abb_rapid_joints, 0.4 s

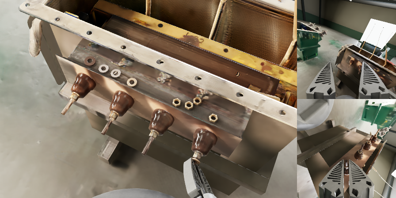R joints -88 -52 -46 -124 -97 -30 32, 444 -116 761, 84 21 -50, 26 66 71, 16. L joints 141 -18 -9 -168 -17 32 -11, 353 263 976, 93 0 -37, 13 -94 32, 119. Camera 246 -39 1433, 47 5 -88, 10 -100 0
T_ROB_R: MoveAbsJ [-87.8,-51.9,-46.3,-124.0,-97.1,-29.9,32.0], vmax, fine, tool0;
T_ROB_R: g_MoveTo 16.4;
T_ROB_L: MoveAbsJ [141.1,-18.0,-8.8,-167.8,-16.6,32.0,-11.1], vmax, fine, tool0;
T_ROB_L: g_MoveTo 119.3;

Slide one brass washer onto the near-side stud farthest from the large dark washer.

T_ROB_R: MoveAbsJ [-87.5,-52.0,-46.1,-123.9,-96.8,-29.8,31.9], vmax, fine, tool0;
T_ROB_R: g_MoveTo 29.5;
T_ROB_L: g_MoveTo 119.2;
